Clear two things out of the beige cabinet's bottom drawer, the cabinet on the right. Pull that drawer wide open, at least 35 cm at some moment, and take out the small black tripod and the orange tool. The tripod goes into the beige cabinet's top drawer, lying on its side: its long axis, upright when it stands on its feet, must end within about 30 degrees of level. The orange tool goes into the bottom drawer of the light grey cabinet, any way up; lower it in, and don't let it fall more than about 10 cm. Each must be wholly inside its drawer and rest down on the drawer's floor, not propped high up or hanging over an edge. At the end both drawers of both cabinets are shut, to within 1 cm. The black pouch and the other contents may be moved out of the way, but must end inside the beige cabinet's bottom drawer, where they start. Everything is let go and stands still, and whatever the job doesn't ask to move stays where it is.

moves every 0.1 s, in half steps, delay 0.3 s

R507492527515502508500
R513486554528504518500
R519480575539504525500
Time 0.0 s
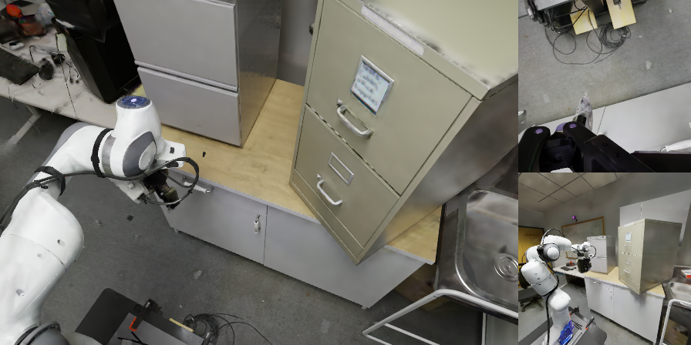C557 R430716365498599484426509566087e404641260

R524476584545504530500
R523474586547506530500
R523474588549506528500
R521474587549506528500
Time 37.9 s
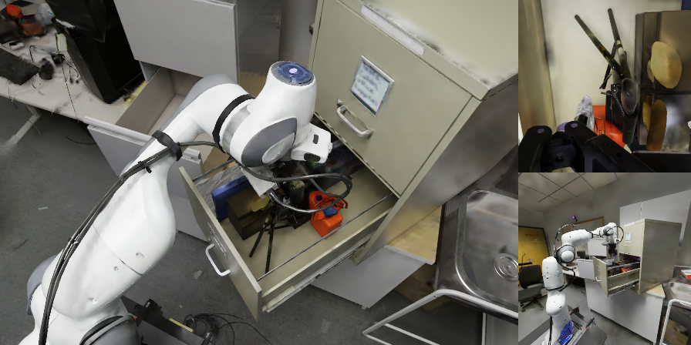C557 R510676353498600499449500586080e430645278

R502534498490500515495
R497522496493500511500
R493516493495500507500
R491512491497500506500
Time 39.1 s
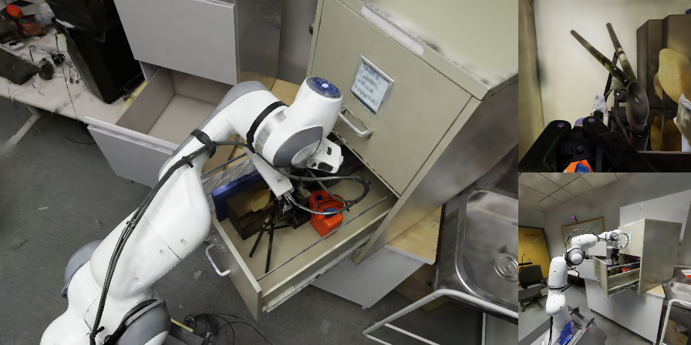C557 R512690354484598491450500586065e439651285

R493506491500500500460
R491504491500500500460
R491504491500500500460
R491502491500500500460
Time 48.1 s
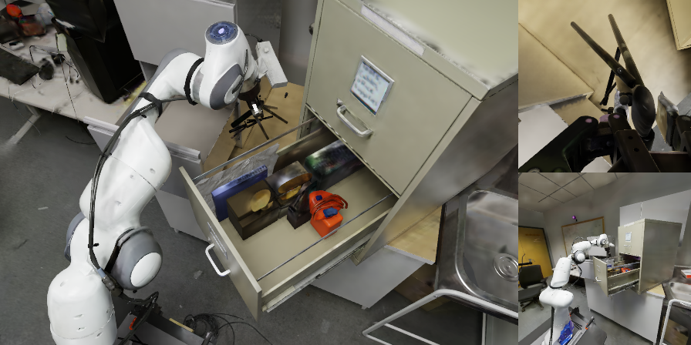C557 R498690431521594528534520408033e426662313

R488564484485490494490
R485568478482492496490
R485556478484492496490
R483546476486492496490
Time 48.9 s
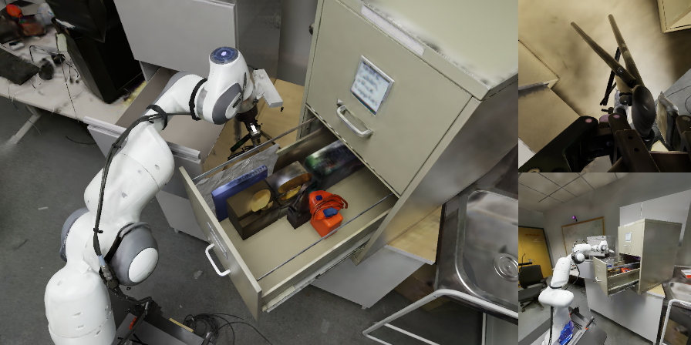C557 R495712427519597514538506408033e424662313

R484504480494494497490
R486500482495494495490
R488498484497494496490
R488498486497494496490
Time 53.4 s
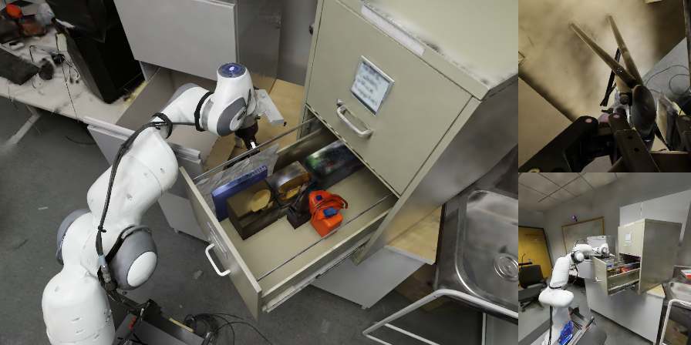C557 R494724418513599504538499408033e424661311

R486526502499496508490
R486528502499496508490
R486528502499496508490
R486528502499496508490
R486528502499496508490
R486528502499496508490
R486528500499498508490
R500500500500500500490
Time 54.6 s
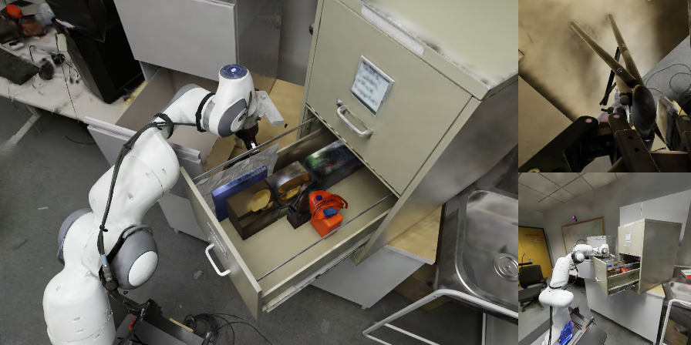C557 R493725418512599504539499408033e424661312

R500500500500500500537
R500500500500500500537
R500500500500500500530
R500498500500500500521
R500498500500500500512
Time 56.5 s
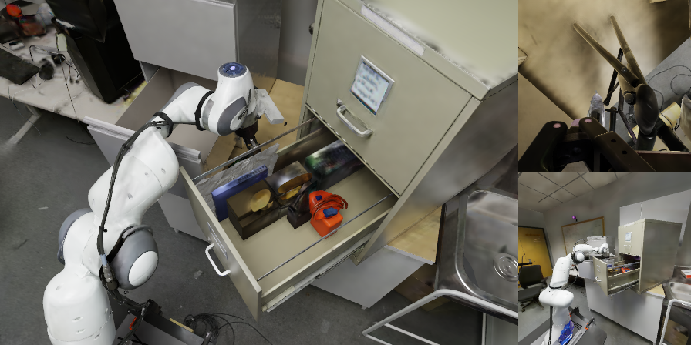C557 R493721419512599505539500408069e424661311

R444418477507550511508
R445420475508554513500
R451424470508556515507
R458426466508558515500
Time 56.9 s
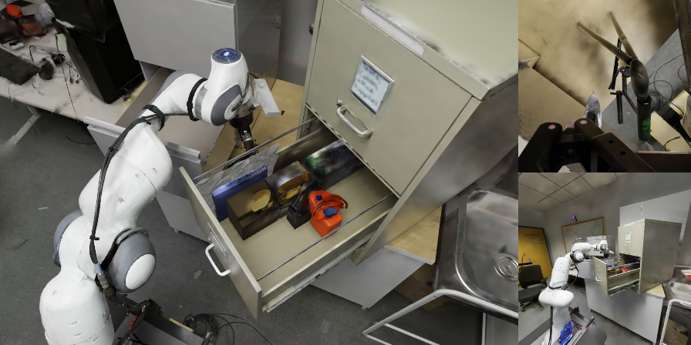C557 R489711418511599507526504404075e424659309

R467430461508560515507
R471432460510560515500
R477438459510558515505
R481444457510558515500
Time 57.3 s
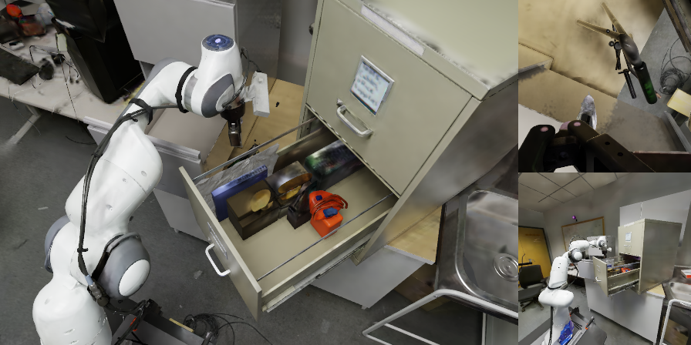C557 R482698415507599510496511401082e422655305

R488452452508558515500
R492458451508558515500
R494466449508558515500
R498470449510558515500
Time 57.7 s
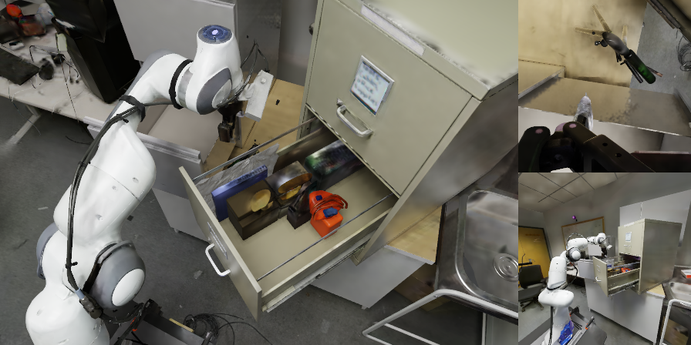C557 R482688411506599515468516407087e422653300

R500474450510558515500
R506476452510560513500
R510478457509560511500
R513480461509560511500
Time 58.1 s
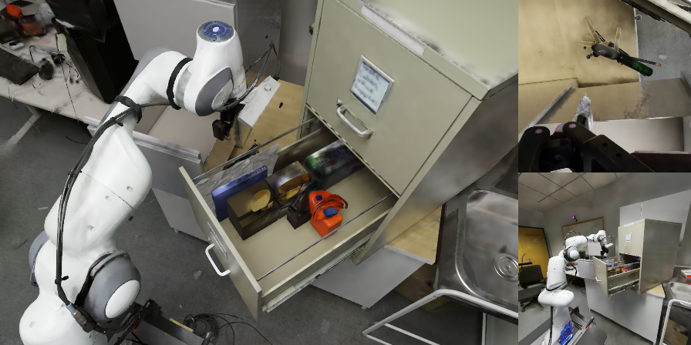C557 R483681406506598518443518420087e421650296

R516482466507558509500
R520482470507558507500
R522484473505560507500
R523486475505560505500
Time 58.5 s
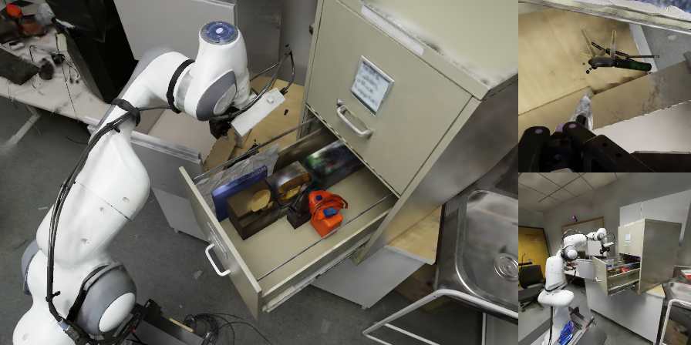C557 R486676401506597522422518440087e421648291

R525488475503560504500
R527490477503560504500
R529492477503560504500
R531492480503560504500
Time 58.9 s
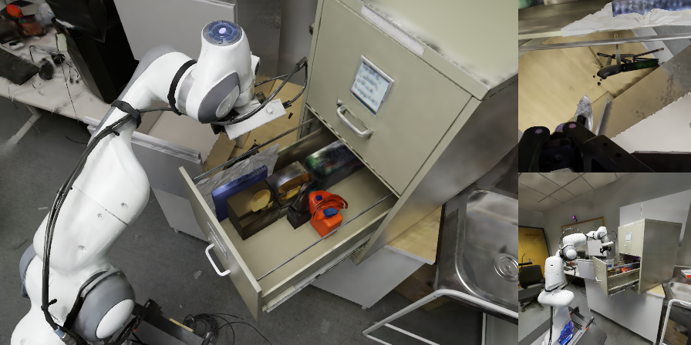C557 R489673399508597523407516465087e422647290

R533494480503560504500
R533494480503560504500
R535494480501560504500
R535496480502560502500
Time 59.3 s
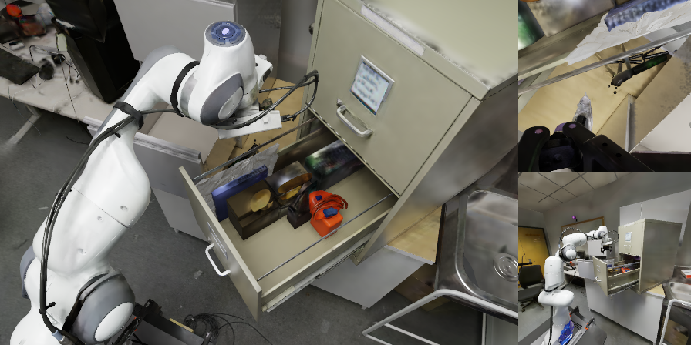C557 R492672397510597523401512493087e422647289

R535496480502560502500
R537498480502562502500
R537498478504562502500
R539496479504562502500
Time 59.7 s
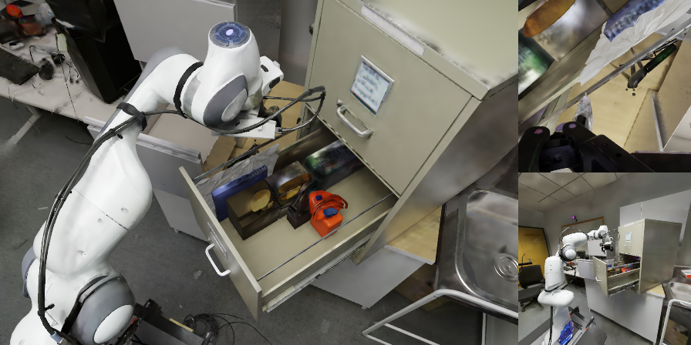C557 R496671395512597523402508518087e422647289

R539498477506560503500
R538498475506560503500
R538500473508560501500
R536504470508560501500
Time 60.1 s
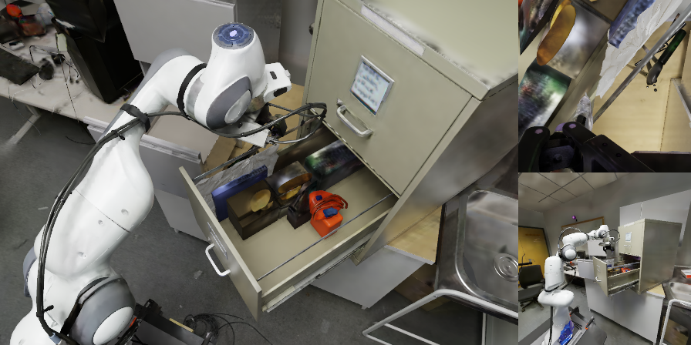C557 R500670392515596522413502548087e423647288

R532508468510560503500
R529512463511558505500
R527516459513558506500
R528520455513556506500
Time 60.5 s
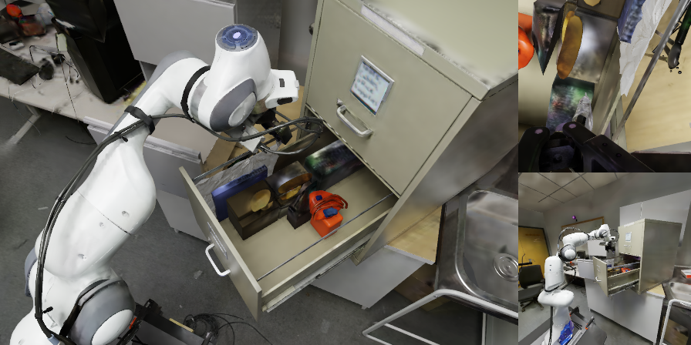C557 R506669390520596522430498572087e423647287

R526526453513556506500
R526532453515556506500
R526538453515556508500
R526544453517554508500
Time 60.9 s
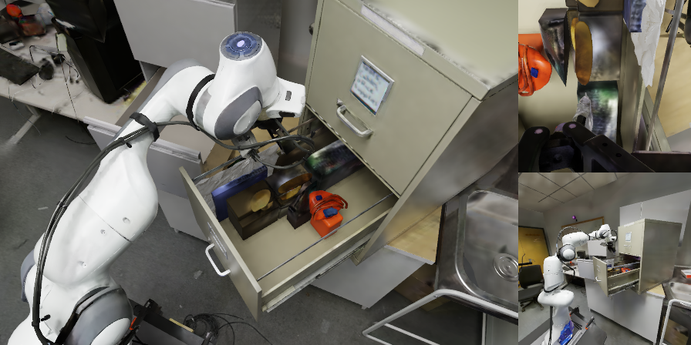C557 R511669387523595522450492586087e423646285

R528550453517554508500
R528554453517554508500
R530560451517554510500
R533564450519554510500
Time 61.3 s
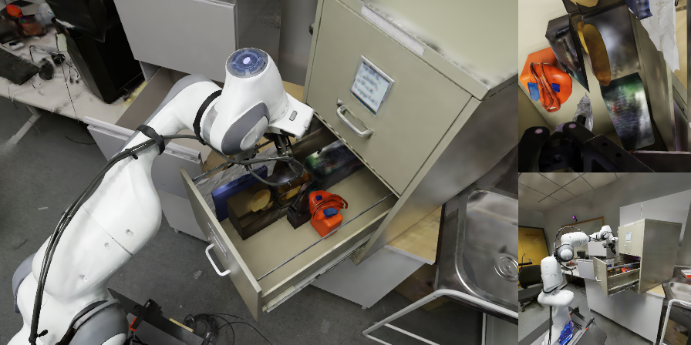C557 R518673381527593523479482596087e423644279

R533564448519550508500
R531560449517544508500
R522554454515538508500
R515546462513530508500
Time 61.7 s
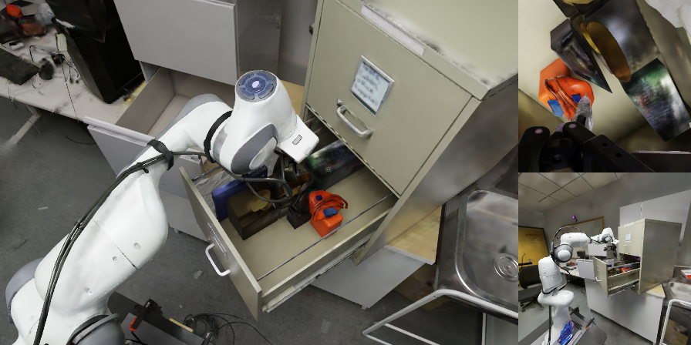C557 R524680376530592524507472596087e423643274

R510538467509524505500
R506534470508520503500
R503530474506518503500
R503528476506516503500
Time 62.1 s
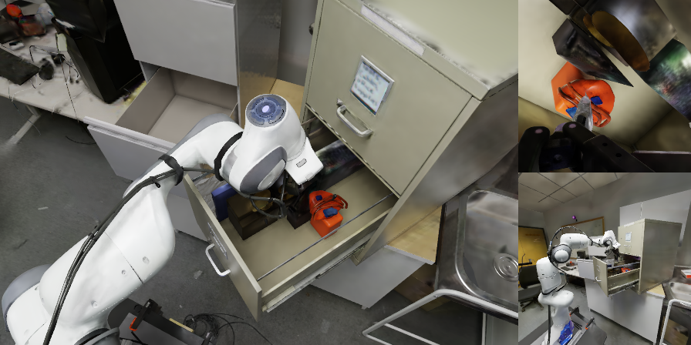C557 R529685371531591526523466591087e423643270

R503528476504514502500
R505528474504512502500
R503526476504512502500
R499522480502508502500
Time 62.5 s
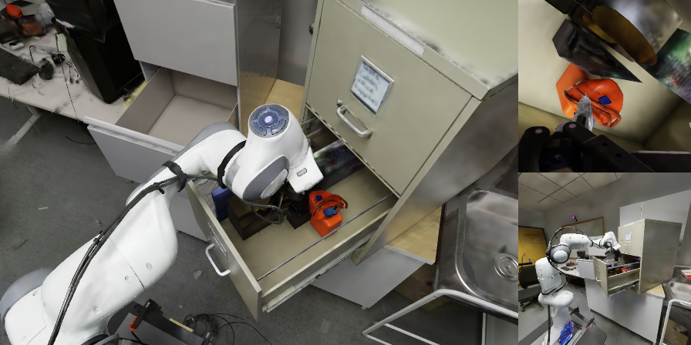C557 R531687370532591527531463588087e423643269

R496518483
R494516485
R494514487
R494514487
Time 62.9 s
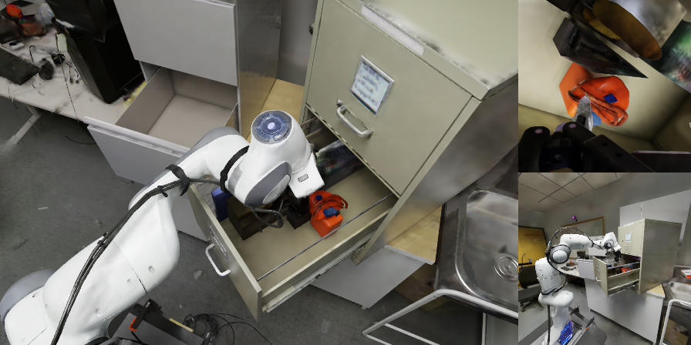C557 R532689368532591527535463586087e423642268

R493512489
R493508491
R494504497
R494500501
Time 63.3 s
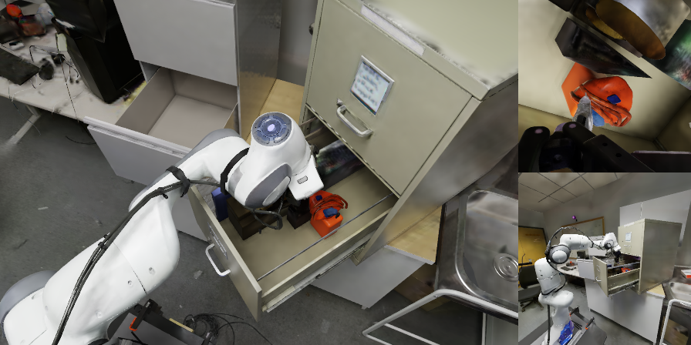C557 R532690367532591526536463586087e423642267

R496498503
R498498504
hold
hold
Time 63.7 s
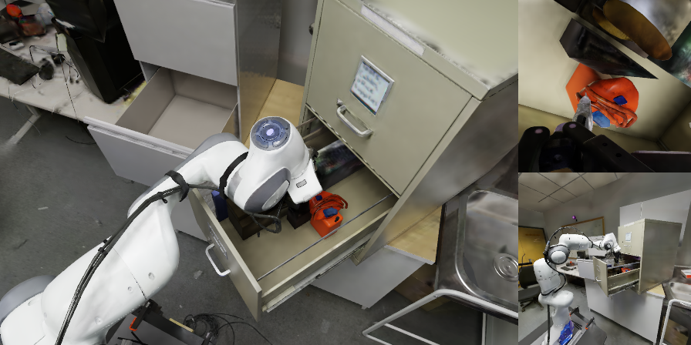C557 R531691366532591526536463586087e423642266

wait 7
R517518492504512501500
R528532485506522501500
R536542482508526501500
R530538484506522501500
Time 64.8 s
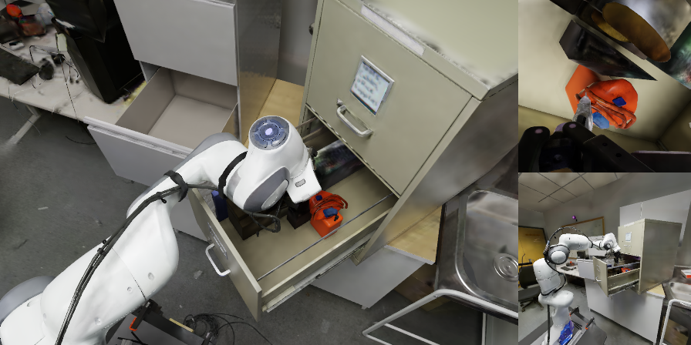C557 R531690366532591527536462585087e423642266

R528534487506520499500
R526530489506518499500
R523528491504516499500
R521526491504514501500
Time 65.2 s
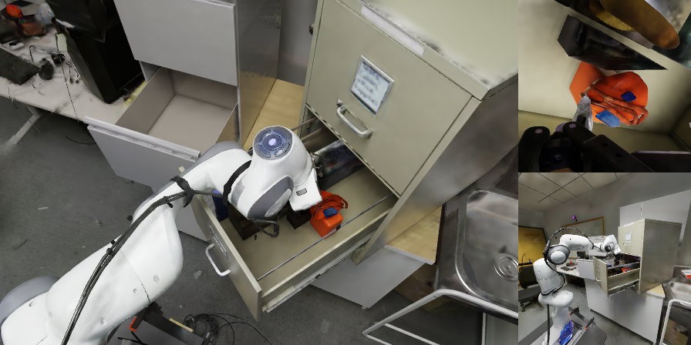C557 R535695364534590526545460580087e423642266

R519522490504512501500
R517516492502510500500
R517516492502510500500
R517518494502510500500
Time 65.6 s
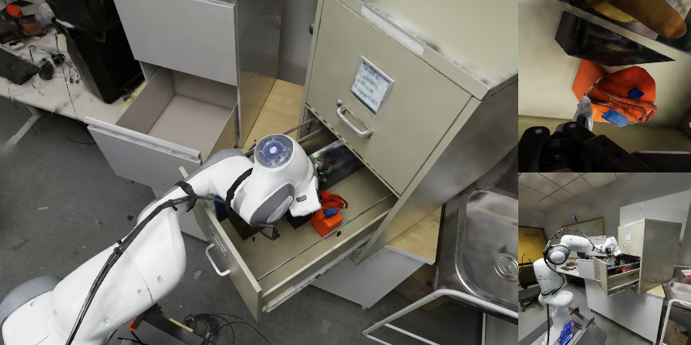C557 R537698363536589526551458575087e424642266

R519518494502510500500
R517516496502508498500
R513512496
R510508497
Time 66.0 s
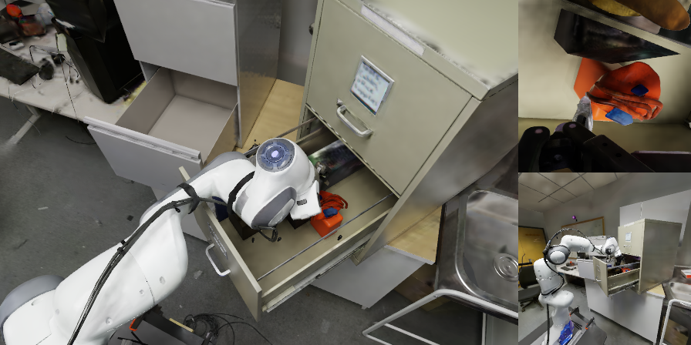C557 R538700362537589526555457572087e424642266

R508506497
R506506497
R506506497
R506506499
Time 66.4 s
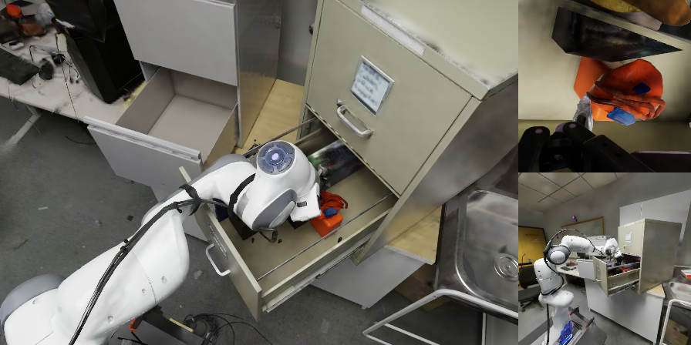C557 R539701362538589526556456570087e424642266

R504504501
hold
hold
hold
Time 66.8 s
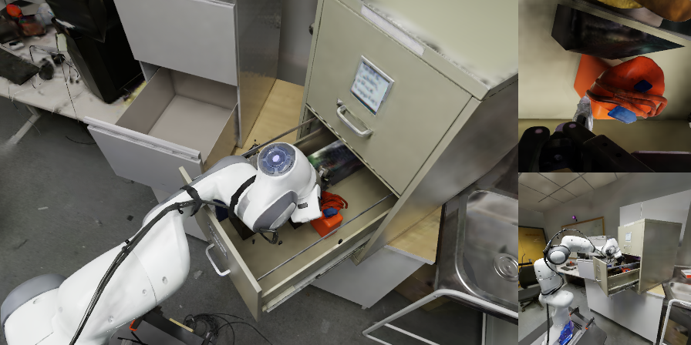C557 R540701361538589525556456570087e424642266

hold
hold
hold
R504502501
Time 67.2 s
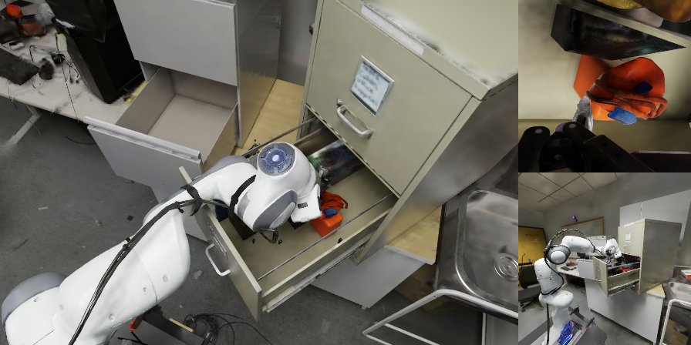C557 R540702361538589525556456570087e424642267

R506508503500500502500
R505510505
R507514507499502504500
R509516509
R509514509
R511514511
R511512511
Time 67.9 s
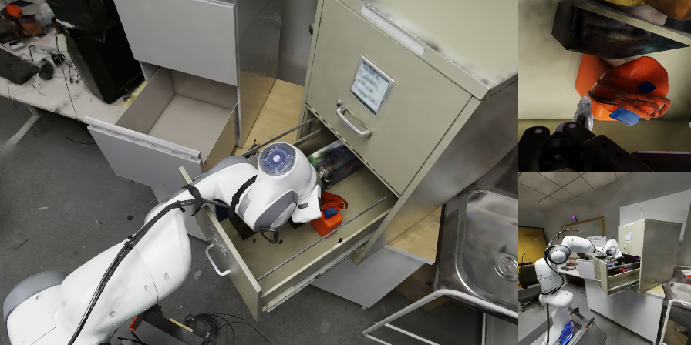C557 R541703361538589524557457570087e424643268

R511510511501502504500
R511512511
R513512512
R513510510
